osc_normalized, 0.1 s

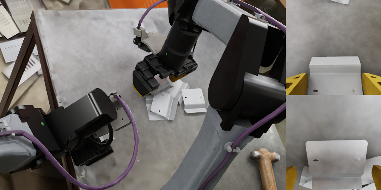R 327 -423 19, -20 -9 -98, 39 -92 1, 86. L 220 -256 24, 26 -67 -69, -94 -35 -1, 59. Camera -5 1 714, 36 -45 -82, -18 -89 41

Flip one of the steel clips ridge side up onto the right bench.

[0.000, 0.000, 0.000, 0.000, 0.000, 0.000, -0.88, 0.000, -0.001, 0.003, 0.000, 0.000, 0.000, -0.14]
